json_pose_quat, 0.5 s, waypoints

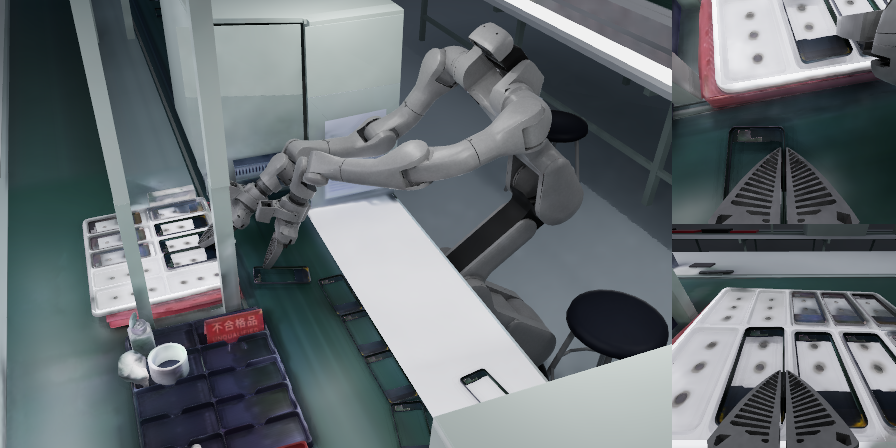R 799 -218 64, 79 1 -61, 1 -100 0, 3. L 634 -92 30, 39 -8 -92, -19 -98 0, 2. Camera 990 1484 1273, -28 -78 -56, -94 34 0
{"right": {"position": [0.799, -0.218, 0.064], "rotation": [0.002, -0.898, -0.006, -0.441], "gripper": 0.003}, "left": {"position": [0.634, -0.092, 0.030], "rotation": [0.019, 0.974, -0.096, 0.204], "gripper": 0.002}}

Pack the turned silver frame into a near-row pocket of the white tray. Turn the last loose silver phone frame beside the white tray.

{"right": {"position": [0.798, -0.216, 0.059], "rotation": [0.005, -0.898, -0.005, -0.440], "gripper": 0.017}, "left": {"position": [0.633, -0.091, 0.020], "rotation": [0.017, 0.974, -0.092, 0.207], "gripper": 0.017}}
